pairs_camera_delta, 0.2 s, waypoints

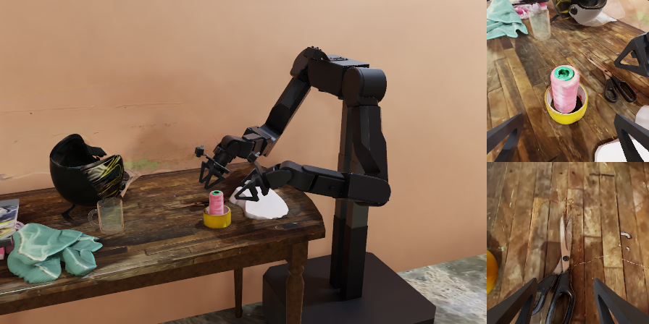R -141 77 1863, -57 82 6, -39 -33 86, 59. L -8 93 1693, -88 36 31, 18 -35 92, 98. Camera 794, 0 -94 -34

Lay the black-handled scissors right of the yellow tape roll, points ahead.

R: position x=+1 y=-2 z=-4 rotation rx=-0.4 ry=-0.4 rz=+0.0 grip=+1 | L: position x=+0 y=+0 z=+0 grip=+2
